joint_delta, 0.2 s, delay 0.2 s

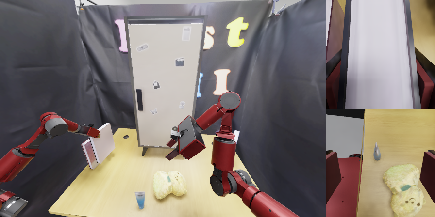R joints 163 -109 -87 -90 43 138 -30, 427 -28 412, 6 63 -78, 100 -9 1, 61. L joints -129 -61 117 -112 -34 92 -23, 672 439 294, 61 -16 -78, -26 -97 0, 30. Torso joints 565. Base. Camera 82 2 755, 91 0 -41, 0 -100 1

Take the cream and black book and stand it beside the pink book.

R492521499500455478543501 L500500500500500500500470
